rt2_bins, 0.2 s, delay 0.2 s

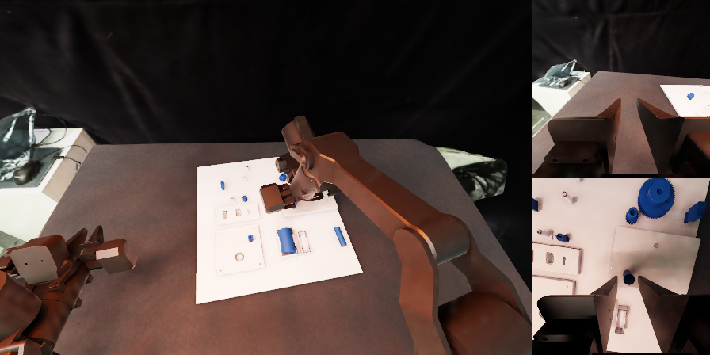R 453 -108 61, 22 7 -97, 29 -96 -1, 29. L 340 313 138, 93 18 -31, 19 -98 0, 23. Camera 164 -24 556, 59 -2 -81, -2 -100 1

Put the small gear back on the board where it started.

0 128 128 135 128 128 128 168 128 128 128 128 128 128 187
